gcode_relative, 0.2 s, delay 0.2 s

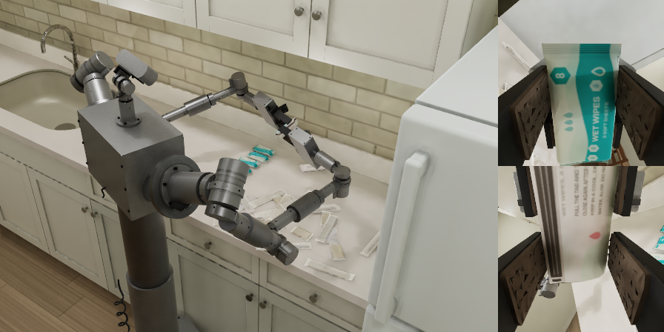R 551 34 252, 0 100 1, 50 1 -87, 41. L 584 48 270, 0 -100 -1, -50 -1 87, 41. Camera -553 -1268 1275, 48 67 -56, 81 -59 0

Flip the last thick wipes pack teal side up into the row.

T1 G91 G1 X0.0 Y0.0 Z0.0 A0.0 B0.0 C0.0 S54.5
T2 G91 G1 X0.0 Y0.0 Z0.0 A0.0 B0.0 C0.0 S36.7
